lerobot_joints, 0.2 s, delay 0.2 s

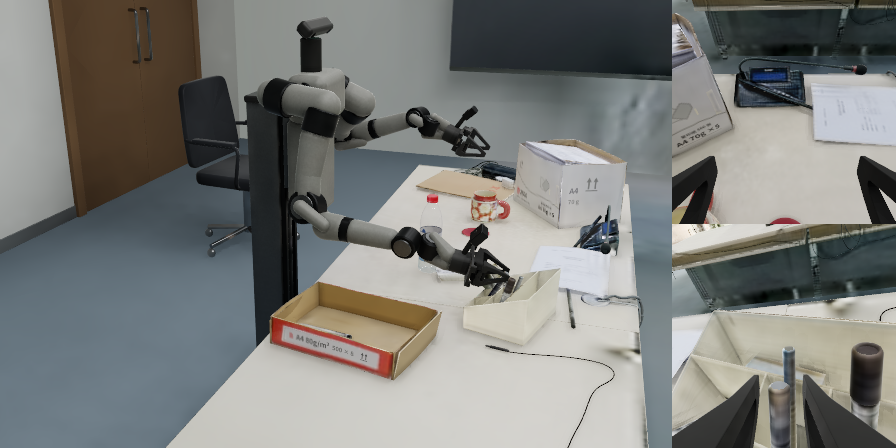R joints 7 19 7 -98 26 13 -15, 633 -273 134, 95 19 -23, 14 -97 -21, 27. L joints 34 49 44 -148 66 42 13, 479 335 281, 93 1 -38, 1 -100 0, 89. Torso joints 671. Base. Camera 798 -1948 858, -32 88 -34, 94 34 0
{"right_j1.pos": 7.3, "right_j2.pos": 19.1, "right_j3.pos": 7.0, "right_j4.pos": -98.0, "right_j5.pos": 25.8, "right_j6.pos": 13.3, "right_j7.pos": -15.1, "right_grip.pos": 30, "left_j1.pos": 34.0, "left_j2.pos": 49.0, "left_j3.pos": 44.1, "left_j4.pos": -147.8, "left_j5.pos": 66.5, "left_j6.pos": 41.6, "left_j7.pos": 12.7, "left_grip.pos": 99, "t1.pos": 671.1, "forward.pos": 0.0, "left.pos": 0.0, "turn_left.pos": 0.0}

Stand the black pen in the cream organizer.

{"right_j1.pos": 8.1, "right_j2.pos": 19.3, "right_j3.pos": 7.2, "right_j4.pos": -99.9, "right_j5.pos": 26.2, "right_j6.pos": 14.2, "right_j7.pos": -15.4, "right_grip.pos": 32, "left_j1.pos": 34.0, "left_j2.pos": 49.0, "left_j3.pos": 44.1, "left_j4.pos": -147.8, "left_j5.pos": 66.5, "left_j6.pos": 41.6, "left_j7.pos": 12.7, "left_grip.pos": 99, "t1.pos": 671.1, "forward.pos": 0.0, "left.pos": 0.0, "turn_left.pos": 0.0}
